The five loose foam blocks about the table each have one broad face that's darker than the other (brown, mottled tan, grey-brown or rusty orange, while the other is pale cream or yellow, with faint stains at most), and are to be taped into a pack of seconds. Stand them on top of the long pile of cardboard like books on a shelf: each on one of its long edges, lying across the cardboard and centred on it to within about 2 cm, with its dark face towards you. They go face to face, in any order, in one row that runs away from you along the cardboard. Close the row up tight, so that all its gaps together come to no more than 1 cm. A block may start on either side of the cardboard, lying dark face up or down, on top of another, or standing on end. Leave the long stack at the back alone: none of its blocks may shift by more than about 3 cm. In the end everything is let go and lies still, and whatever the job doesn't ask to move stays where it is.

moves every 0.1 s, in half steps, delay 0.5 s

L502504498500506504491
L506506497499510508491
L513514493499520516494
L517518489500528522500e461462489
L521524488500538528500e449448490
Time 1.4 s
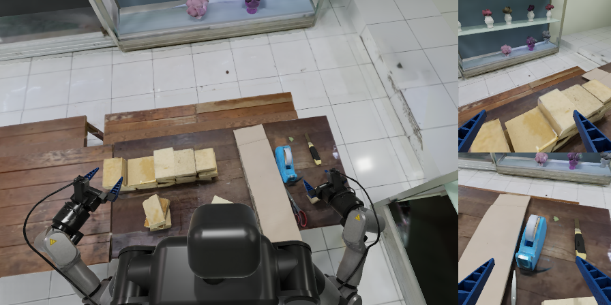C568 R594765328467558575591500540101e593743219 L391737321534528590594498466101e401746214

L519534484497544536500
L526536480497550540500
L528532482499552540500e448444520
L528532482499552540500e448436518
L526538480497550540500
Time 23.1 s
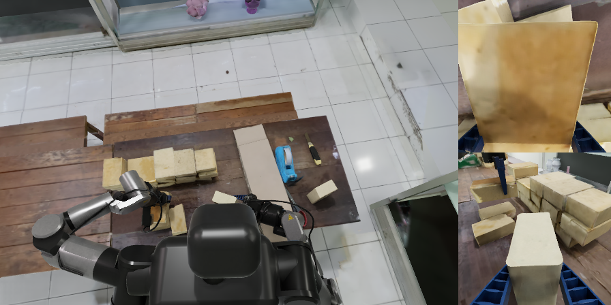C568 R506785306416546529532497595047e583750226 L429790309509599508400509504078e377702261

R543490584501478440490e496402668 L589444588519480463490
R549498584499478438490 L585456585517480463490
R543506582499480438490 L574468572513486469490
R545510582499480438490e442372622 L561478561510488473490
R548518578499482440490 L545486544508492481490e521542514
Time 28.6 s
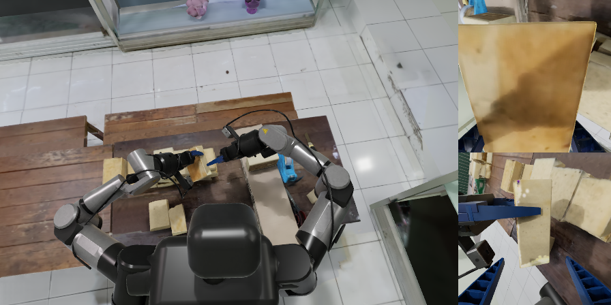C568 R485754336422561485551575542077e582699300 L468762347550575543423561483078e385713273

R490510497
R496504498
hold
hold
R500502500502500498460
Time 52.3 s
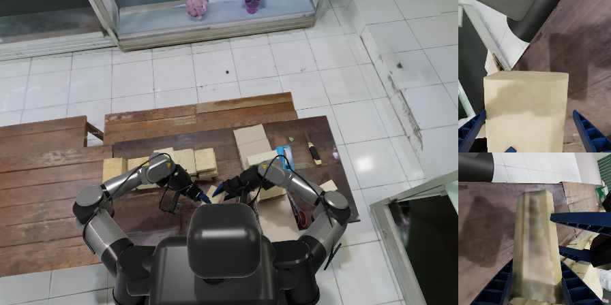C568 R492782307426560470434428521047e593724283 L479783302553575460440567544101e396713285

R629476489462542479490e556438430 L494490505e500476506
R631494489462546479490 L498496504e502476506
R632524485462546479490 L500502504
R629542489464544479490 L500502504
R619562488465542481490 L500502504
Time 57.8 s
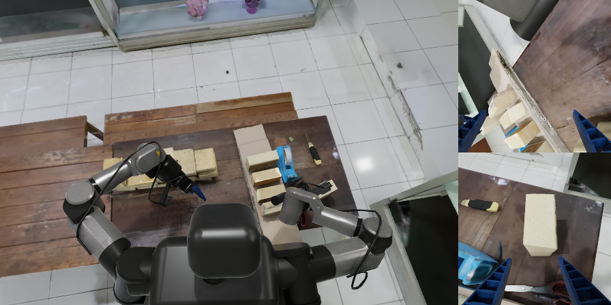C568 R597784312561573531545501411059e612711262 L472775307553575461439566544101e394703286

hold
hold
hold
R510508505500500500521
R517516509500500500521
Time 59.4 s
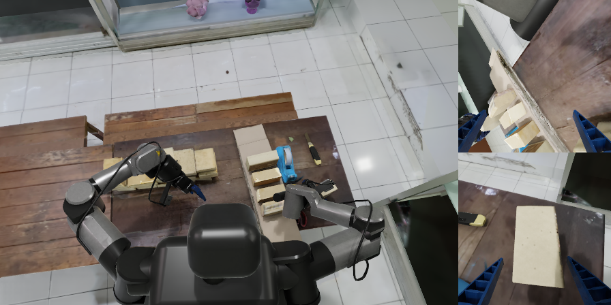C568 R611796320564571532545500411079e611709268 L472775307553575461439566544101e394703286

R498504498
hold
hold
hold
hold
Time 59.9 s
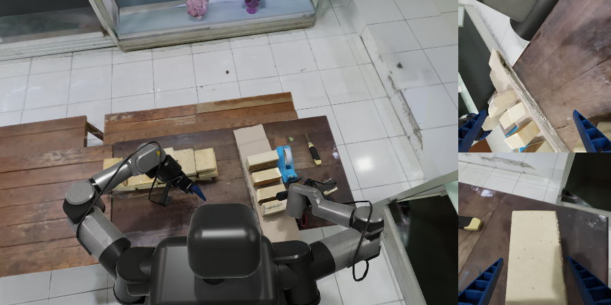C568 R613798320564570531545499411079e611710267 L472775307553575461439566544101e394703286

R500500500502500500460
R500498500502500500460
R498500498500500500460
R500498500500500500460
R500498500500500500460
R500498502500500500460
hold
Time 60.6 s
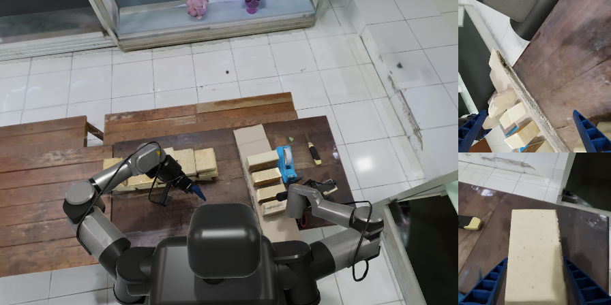C568 R613798320564570532545500411050e611710267 L472775307553575461439566544101e394703286

R500490502
R502482502
R498464500498502502490
R494452496494504503490
R485434491485506507490
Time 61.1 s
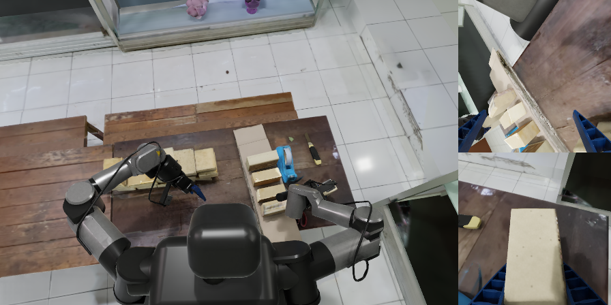C568 R613798320564570531545499411050e611709267 L472775307553575461439566544101e394703286

R477424484477506512490
R468420479468508519490
R462424473462512525490
R456436470463514531490
R452448468463516535490
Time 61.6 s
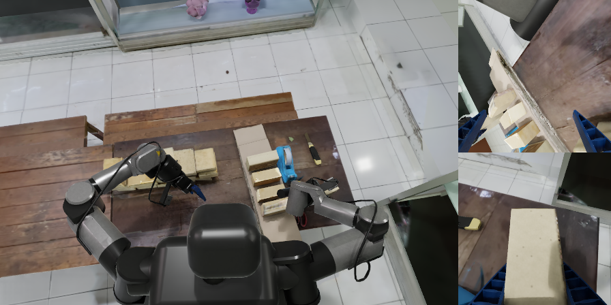C568 R610788316561576521542491410050e612702268 L472775307553575461439566544101e394703286

R453464464464516541490
R453476464468516546490
R457490460472518550490
R455502458476520552490
R457516456484522553490e513480469
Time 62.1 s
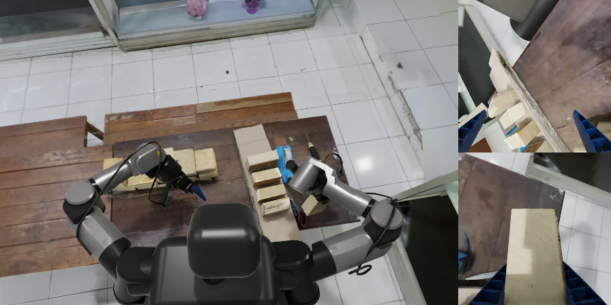C568 R600774306542590487538470412050e613693268 L472775307553575461439566544101e394703286

R458526454490522553490e513482463
R464538451496524552490
R460550451502526554490
R466562451504528548490
R470572453507528543490
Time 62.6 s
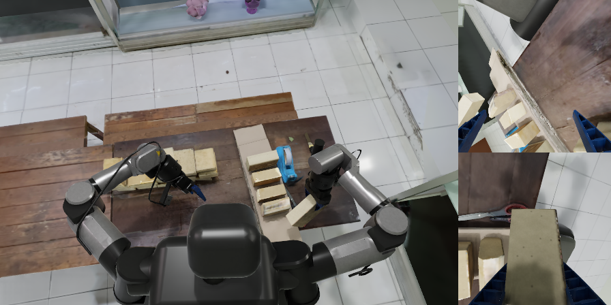C568 R585773295487592462541470414049e614689264 L472775307553575461439566544101e394703286

R473574464507522533490
R476576472506518525490
R481564488505512516490
R490554495501508510490
R494538503500504506490
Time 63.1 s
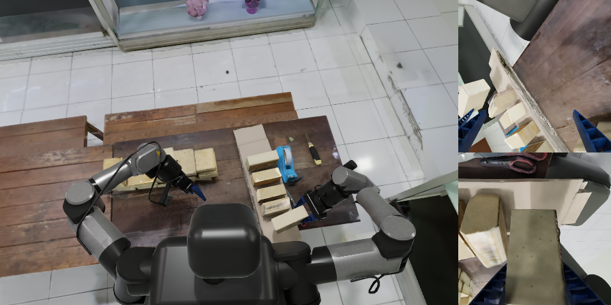C568 R575784287444579474533492406049e617690256 L472775307553575461439566544101e394703286

R496528504
R498516504
R498508502
R500504500
hold
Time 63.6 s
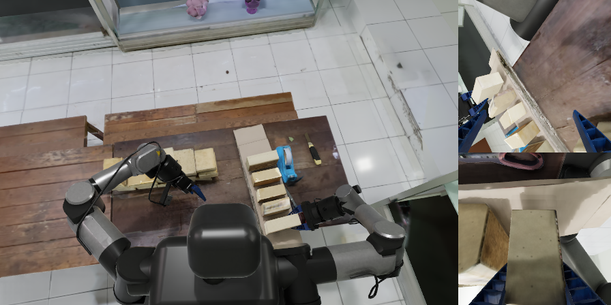C568 R571800284431571483524500403049e617700254 L472775307553575461439566544101e394703286

hold
hold
hold
R498500500500500500514
R500500500500500500513
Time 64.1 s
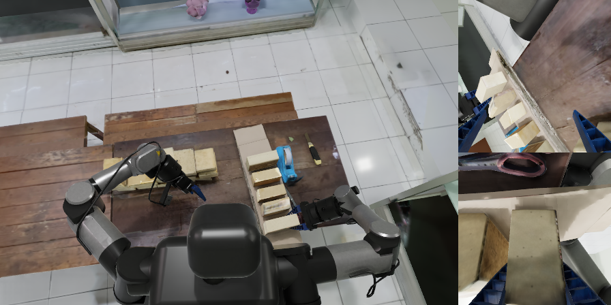C568 R571801285431571483524500403049e616703255 L472775307553575461439566544101e394703286

R506492500500500500511
R514486503
R526472506502498498500
R533460509504498496500
R534444507513492493500
R530436500519484492500
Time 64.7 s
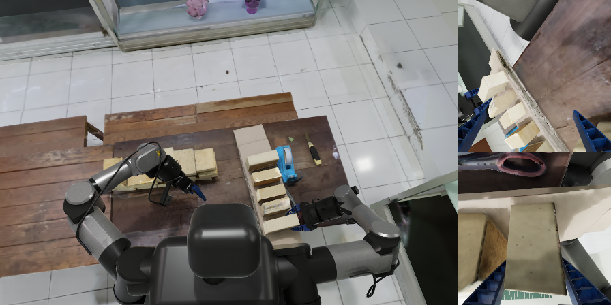C568 R571801285431570482524499403060e617701255 L472775307553575461439566544101e394703286

R519436492527476488500
R507440485533472485500
R494448473540466481500
R487458469542462479500
R481472462542460477500
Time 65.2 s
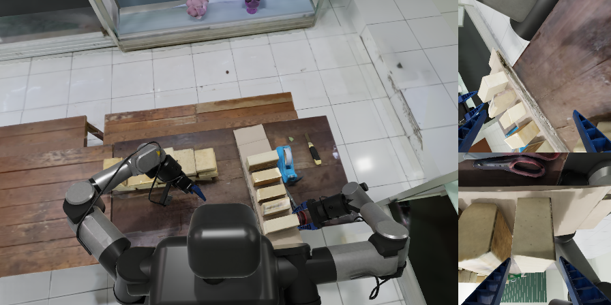C568 R578790286435574484531506405060e617690253 L472775307553575461439566544101e394703286

R481482464544460478500
R479496468544460480500
R478506470544462480500
R478520470544462482500
R478530470544462482500
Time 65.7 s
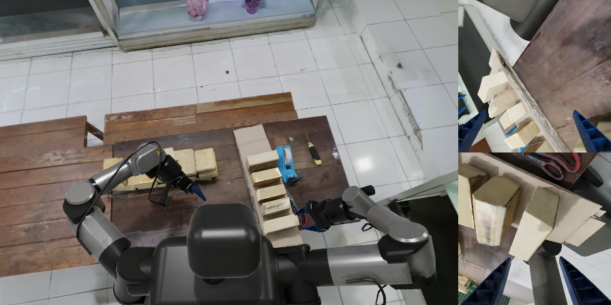C568 R576778281454589499566533432060e611663247 L472775307553575461439566544101e394703286

R476546470544462482500
R473556468544462482500
R470568469539466485500
R472576470535468487500
R480578478527474488500
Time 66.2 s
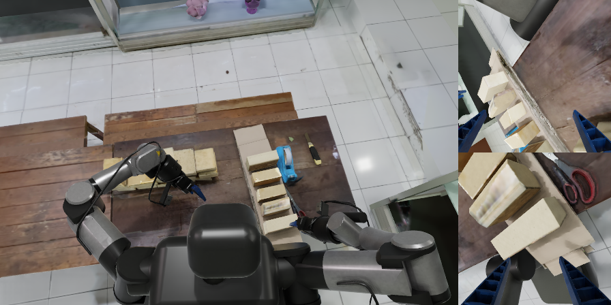C568 R573783274469592524591536478060e610660243 L472775307553575461439566544101e394703286

R483576485521482492500
R486560499514488495500
R488546503506492497500
R495528510
R497518512e501518490
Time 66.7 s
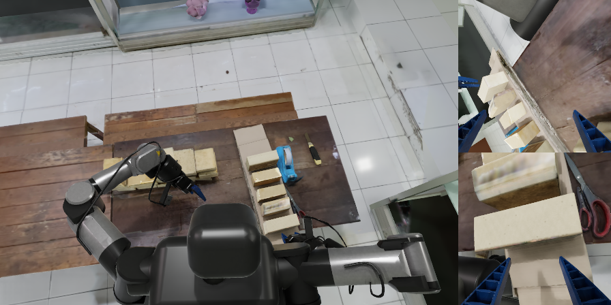C568 R568799271471585545596524516060e617678245 L472775307553575461439566544101e394703286

R499508508e501508488
R502504498
R502502496
hold
hold
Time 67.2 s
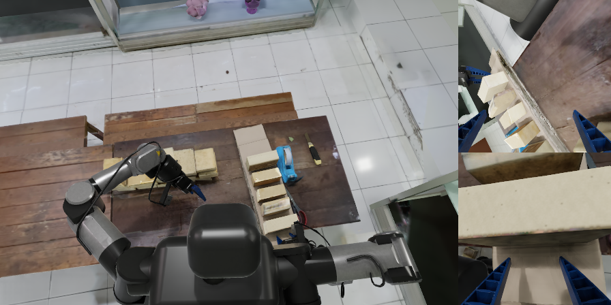C568 R565809272470582549595520524060e618694247 L472775307553575461439566544101e394703286

R500500506500502500510
R497500512500502500510
R492498525500500500506
R489498537
R486496549
R486496551
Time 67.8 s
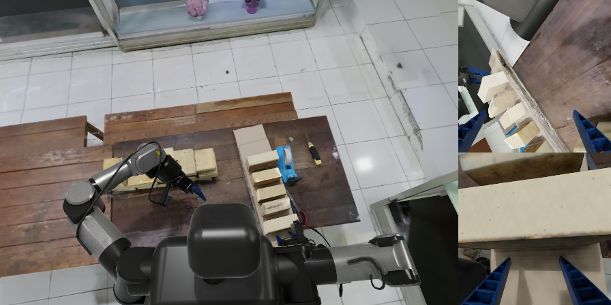C568 R565810272471582549595520523064e619695246 L472775307553575461439566544101e394703286

R484496553
R486496553
R483496555
R485498555
R485496555
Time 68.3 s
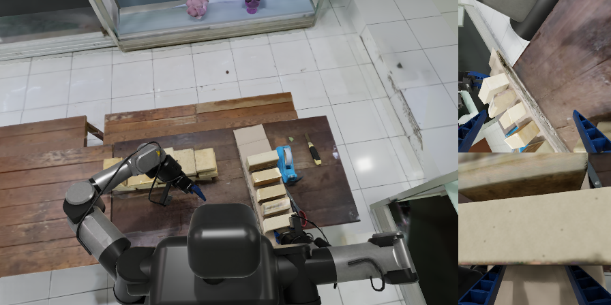C568 R563810282471583548595520522070e618695249 L472775307553575461439566544101e394703286

R488496553
R488496551
R488496547e491502537
R489496541e491498537
R491496539
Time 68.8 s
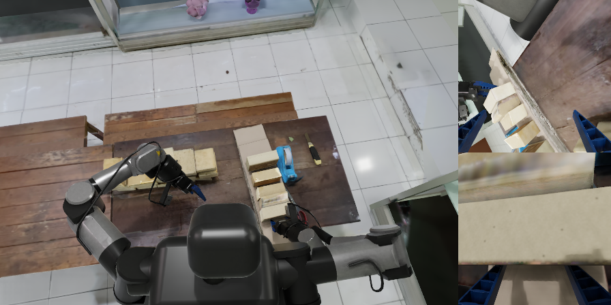C568 R560810293471583548595520522070e617697254 L472775307553575461439566544101e394703286

R493498534
R494498528
R496498520
R497498514
R500500502
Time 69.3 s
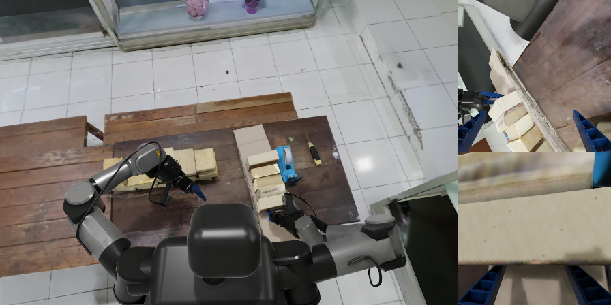C568 R558810303471583548595520523070e616698260 L472775307553575461439566544101e394703286

R500500494e497494508
R508492481e502486498
R508484473
R519468465
R522458458
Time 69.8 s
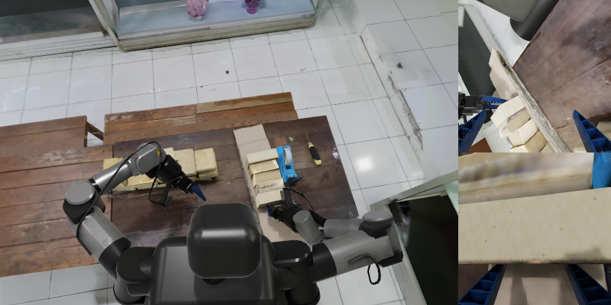C568 R557810306471582549595520523070e615697261 L472775307553575461439566544101e394703286

R523450462
R523448464
R518460475
R513474483
R505486490
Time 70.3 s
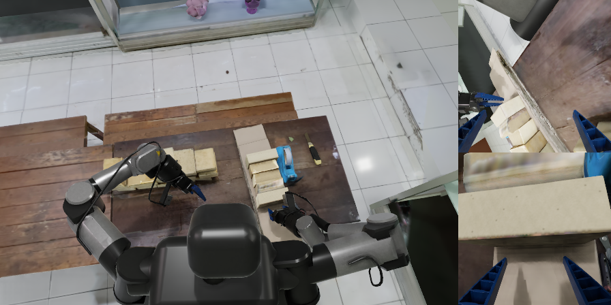C568 R560804299471582549595520523070e616692258 L472775307553575461439566544101e394703286

R504496494
hold
hold
hold
hold
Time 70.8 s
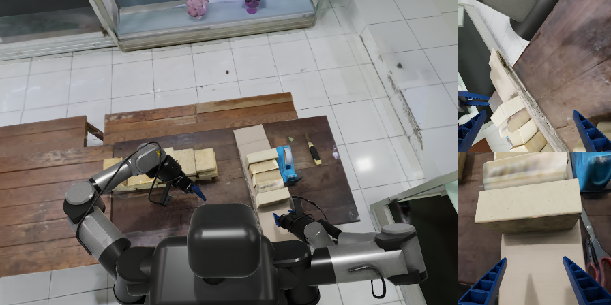C568 R563795294471582549595520523070e617682250 L472775307553575461439566544101e394703286

hold
hold
hold
hold
hold
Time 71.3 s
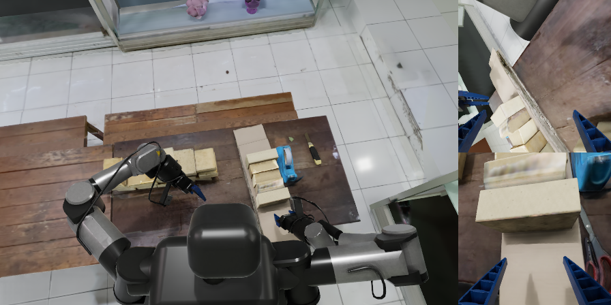C568 R563795294471582549595520523070e617681250 L472775307553575461439566544101e394703286

hold
hold
hold
hold
hold
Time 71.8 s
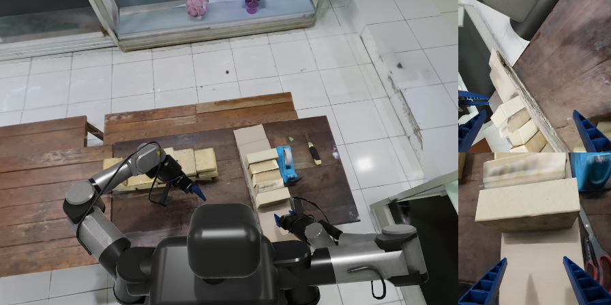C568 R563795294471582549595520523070e617681250 L472775307553575461439566544101e394703286

hold
hold
hold
hold
hold
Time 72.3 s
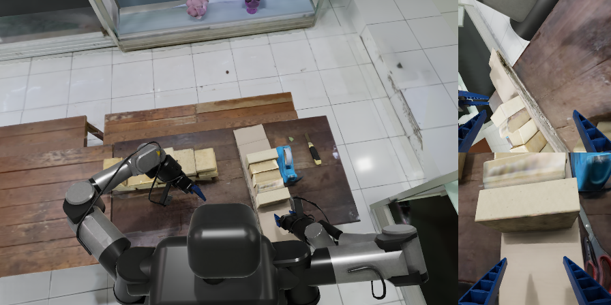C568 R563795294471582549595520523070e617681250 L472775307553575461439566544101e394703286

done
